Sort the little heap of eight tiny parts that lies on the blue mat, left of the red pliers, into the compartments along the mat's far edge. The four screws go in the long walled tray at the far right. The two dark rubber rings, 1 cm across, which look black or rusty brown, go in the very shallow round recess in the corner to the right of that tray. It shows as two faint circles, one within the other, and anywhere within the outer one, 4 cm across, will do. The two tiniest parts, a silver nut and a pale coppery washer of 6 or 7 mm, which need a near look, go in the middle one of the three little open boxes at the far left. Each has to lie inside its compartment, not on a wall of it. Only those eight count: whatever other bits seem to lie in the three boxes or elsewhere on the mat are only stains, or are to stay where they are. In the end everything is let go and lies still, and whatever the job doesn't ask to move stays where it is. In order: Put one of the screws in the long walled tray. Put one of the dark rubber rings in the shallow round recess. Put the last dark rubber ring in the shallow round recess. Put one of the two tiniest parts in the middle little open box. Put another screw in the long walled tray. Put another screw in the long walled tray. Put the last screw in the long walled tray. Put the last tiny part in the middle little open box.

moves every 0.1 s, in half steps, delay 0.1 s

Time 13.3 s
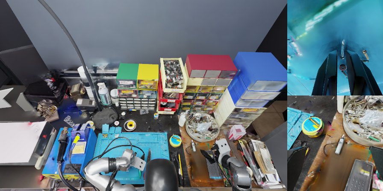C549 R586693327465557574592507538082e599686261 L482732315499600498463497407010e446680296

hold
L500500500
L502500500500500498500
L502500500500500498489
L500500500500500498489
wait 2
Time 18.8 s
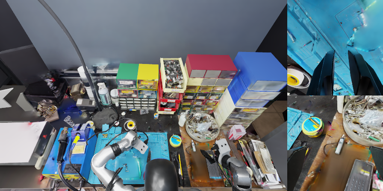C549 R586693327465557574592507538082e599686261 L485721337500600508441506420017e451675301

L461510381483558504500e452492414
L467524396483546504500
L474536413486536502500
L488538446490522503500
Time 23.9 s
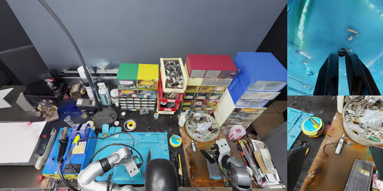C549 R586693327465557574592507538082e599686261 L479725314499600498417498445008e443674286

hold
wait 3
L518492517505494497492
L536484532509488495492
L566480558516478490492
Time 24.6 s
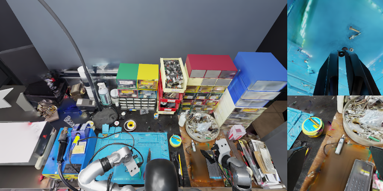C549 R586693327465557574592507538082e599686261 L481725316500600499418499443008e444674289

L582480577520468487492
L592488588522464485492
L591492594523460483492
L593494598525460481492
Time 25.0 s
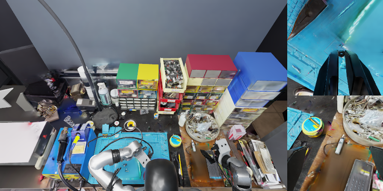C549 R586693327465557574592507538082e599686261 L496723328506599509426510433008e453673302

L592492600525460479492
L590490600523462479492
L588492600524462477492
L590492602524462475492
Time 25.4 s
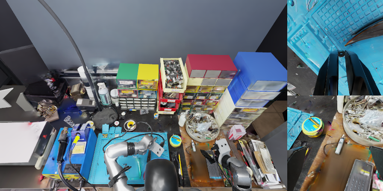C549 R586693327465557574592507538082e599686261 L514723342513597522442526422008e468676314

L590492604524462475493
L574498592519474483492
L555506579514484490492
L528512557509492495492
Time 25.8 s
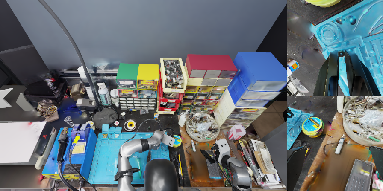C549 R586693327465557574592507538082e599686261 L530725356519592533460538417008e484681318

L515516537506496499492
L499508522506498501493
L500500512
L497494510
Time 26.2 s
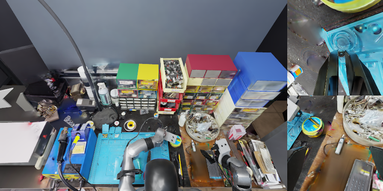C549 R586693327465557574592507538082e599686261 L533728361520592535463540416008e489684318

L497494508
L499494506
L497494506
L497494506
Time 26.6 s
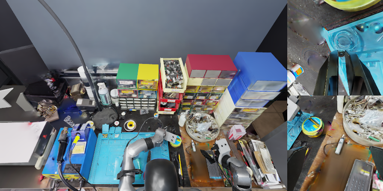C549 R586693327465557574592507538082e599686261 L533728361519591536463541416008e489684318

L499496504
L500496502
L500496502
hold
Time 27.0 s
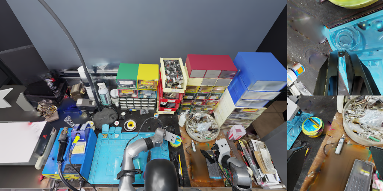C549 R586693327465557574592507538082e599686261 L532728362519591537463542417008e489684318

hold
L506506499
L510514497
L510516497
L503518496
L500512498498500500514
L500508498498500500511
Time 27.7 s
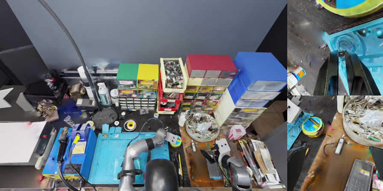C549 R586693327465557574592507538082e599686261 L534729362520591538462542418009e490684318

L500506498498500500508
L498508498
L498506498
L500506498
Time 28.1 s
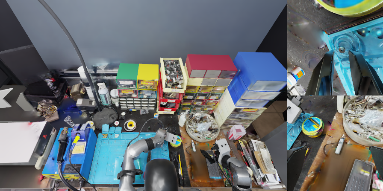C549 R586693327465557574592507538082e599686261 L534730361520591537462542418018e490685318

hold
hold
hold
hold
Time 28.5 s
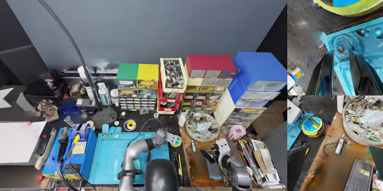C549 R586693327465557574592507538082e599686261 L534730361520591537463542417018e490685318

L493478493
L486458488
L455450463490492499500
L432456440482484499500
L412474422476478500500
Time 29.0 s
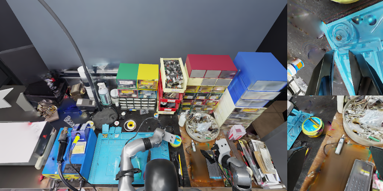C549 R586693327465557574592507538082e599686261 L528725359518592535465540415018e485681318

L415488415473480502500
L411496414473478502500
L411498414473478502500
L410498414473476504500
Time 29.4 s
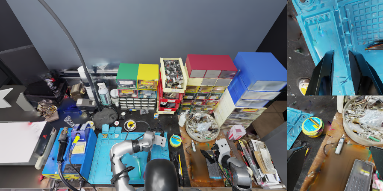C549 R586693327465557574592507538082e599686261 L513722348513596525476528407018e472678316

L410500414473478506500
L408502414475476506500
L407502416475476506500
L407506416475476508500
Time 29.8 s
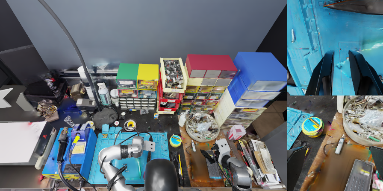C549 R586693327465557574592507538082e599686261 L494722332506599512492512401018e458675308

L407508416475476508500
L422520428481484507500
L438530440485490506500
L467536461490500503500
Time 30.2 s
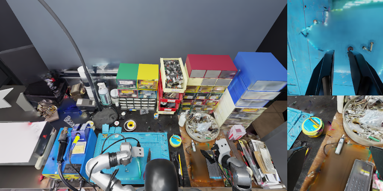C549 R586693327465557574592507538082e599686261 L478723320501600501507501400018e448674297

L483534477
L496522487
L497510492
L499504494
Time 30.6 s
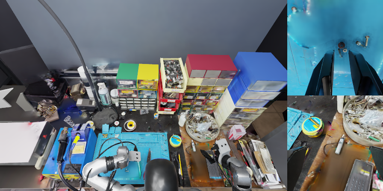C549 R586693327465557574592507538082e599686261 L475727316500600499507499400018e445676293

L499504494
L501504494
L499504494
L499502496
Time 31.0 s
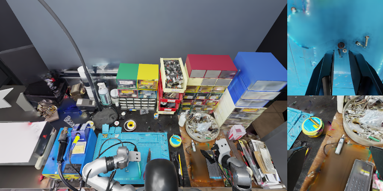C549 R586693327465557574592507538082e599686261 L475727316500600498506498400018e445676293

hold
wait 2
L500506500
L500510500
L500512500
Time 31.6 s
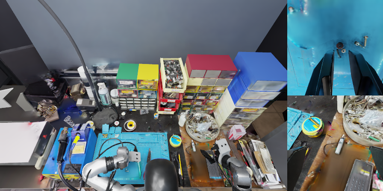C549 R586693327465557574592507538082e599686261 L475728316500600498507498400018e445676293

L502508502
L502510502
L504510503
L502510502
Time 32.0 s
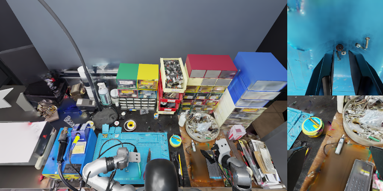C549 R586693327465557574592507538082e599686261 L475730316500600497507497400018e445677293

L503508505
L501508504
L502506502
L502504502
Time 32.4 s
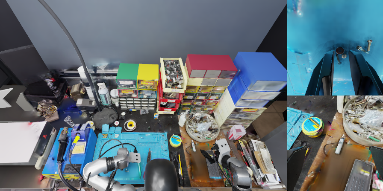C549 R586693327465557574592507538082e599686261 L475732316500600497507497400018e445678294

L504504503
L504504503
L500500500
L500500500
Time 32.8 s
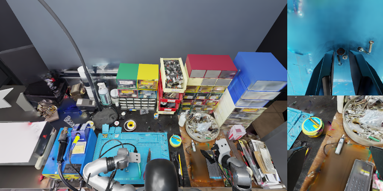C549 R586693327465557574592507538082e599686261 L475732316500600498507498400018e445679294

hold
hold
hold
hold
L500502500500500500481
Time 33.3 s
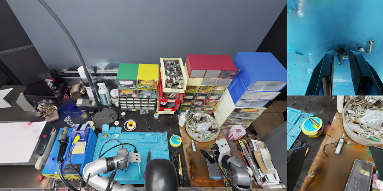C549 R586693327465557574592507538082e599686261 L475732316500600498507498400018e445679294

L500502500500500500481
L500500498500500500492
L500500498500500500492
L500502498500500500492
L500492498
L500482500
L509464507
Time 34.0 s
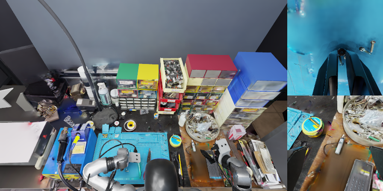C549 R586693327465557574592507538082e599686261 L475732316500600498507498400009e445678294

L514452516
L510464514
L503484508
L499496504
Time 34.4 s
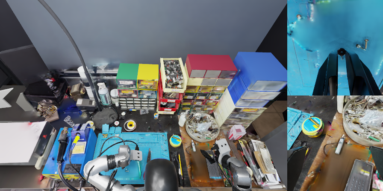C549 R586693327465557574592507538082e599686261 L477726317501600498505498400009e446676295

L499496506
L499496506
L499496506
L499496506
L499496506
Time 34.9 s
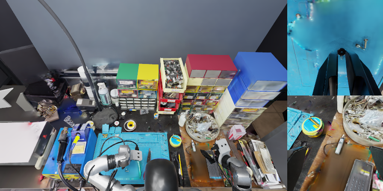C549 R586693327465557574592507538082e599686261 L477726317500600497506497400009e446676295

L499498504
hold
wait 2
L520492513504506499492
L540482528509510495492
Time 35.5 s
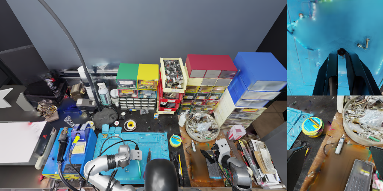C549 R586693327465557574592507538082e599686261 L477725318500600499506499400009e447675297

L571478553515518492492
L591480566520522491492
L604488578524526491492
L605492582525524492492
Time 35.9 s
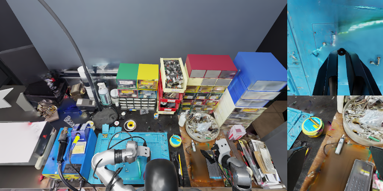C549 R586693327465557574592507538082e599686261 L490723326505600506493506400009e455676305

L605494584527524492492
L605494584527524492492
L603494586529524494492
L605494586529526494492
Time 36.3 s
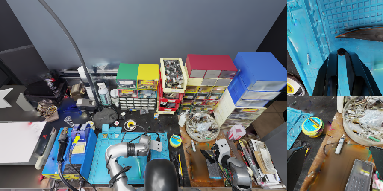C549 R586693327465557574592507538082e599686261 L509723339511598519479521405009e469678314

L605496586531526496492
L606496588531526496492
L588508576525518498492
L569518565519510497492
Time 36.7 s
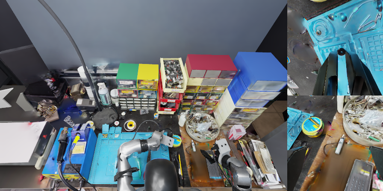C549 R586693327465557574592507538082e599686261 L528724353518593531465535413009e483680318

L540526544510504497492
L522532528
L508522515
L507514505
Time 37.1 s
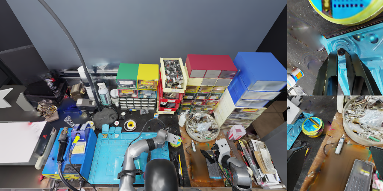C549 R586693327465557574592507538082e599686261 L536729360520591536463541416009e491684318

L504504501
L504500499
L504498499502502500514
L504498501502502500506
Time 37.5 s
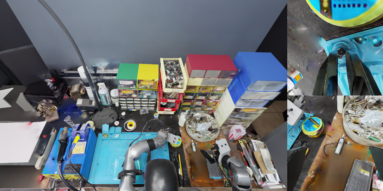C549 R586693327465557574592507538082e599686261 L536731360520591536463541416010e492685317

hold
hold
hold
hold
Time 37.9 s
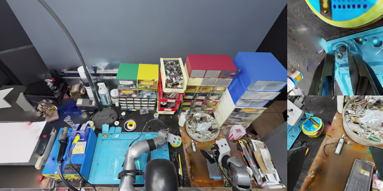C549 R586693327465557574592507538082e599686261 L536731360520591536463541417015e492685318

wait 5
L491478493
L484456487
L449454462493506507500
L424464438484512512500
L402484421479518517500
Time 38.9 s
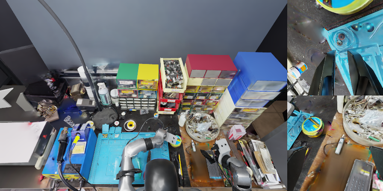C549 R586693327465557574592507538082e599686261 L530724358519591536460540418015e486680317

L404498411479522519500
L402506411479524517500
L402506411479524517500
L402506411478526515500
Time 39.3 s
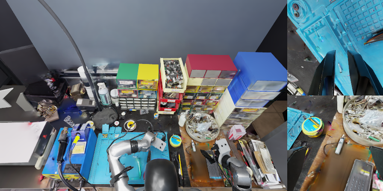C549 R586693327465557574592507538082e599686261 L512722345512596525448527419015e468675313

L404506411478526515500
L402506413476526515500
L404506411476528515500
L402508413476528515500
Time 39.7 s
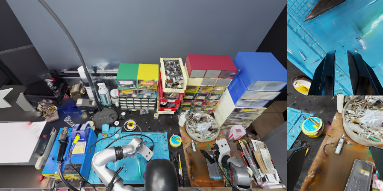C549 R586693327465557574592507538082e599686261 L493721332506599512437513424015e453673302

L401510415476528515500
L418522427480522511500
L434534440483516506500
L463538460488510502500
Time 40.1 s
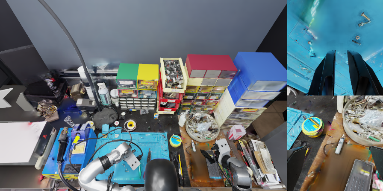C549 R586693327465557574592507538082e599686261 L477722320500600502427501431015e443673287

L479538475492504501500
L494526485
L496516487
L497510492
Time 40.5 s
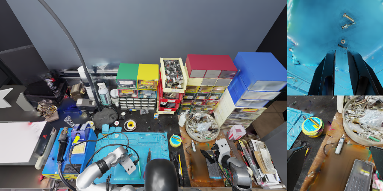C549 R586693327465557574592507538082e599686261 L473727317499600500425499434015e441675283

L497508492
L497508490
L499508490
L499506492
